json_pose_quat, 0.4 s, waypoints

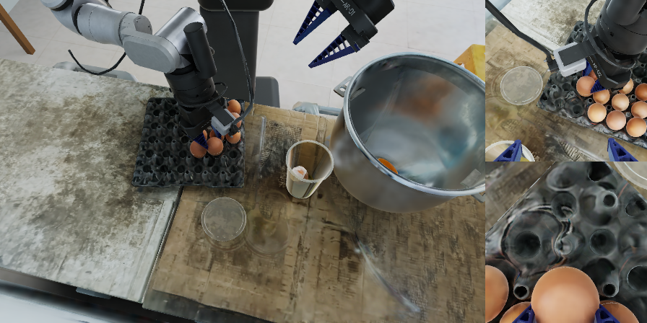R 411 -54 89, 23 23 -94, 69 -72 -1, 38. L 391 130 372, 29 -71 -64, -93 -37 0, 59. Camera 820 17 783, -46 0 -89, 0 100 0
{"right": {"position": [0.411, -0.054, 0.089], "rotation": [0.066, -0.915, -0.367, -0.154], "gripper": 0.038}, "left": {"position": [0.391, 0.130, 0.372], "rotation": [0.237, 0.750, -0.508, 0.351], "gripper": 0.059}}

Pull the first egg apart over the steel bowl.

{"right": {"position": [0.436, -0.039, 0.210], "rotation": [0.257, -0.926, -0.243, -0.134], "gripper": 0.031}, "left": {"rotation": [0.238, 0.750, -0.508, 0.351], "gripper": 0.060}}
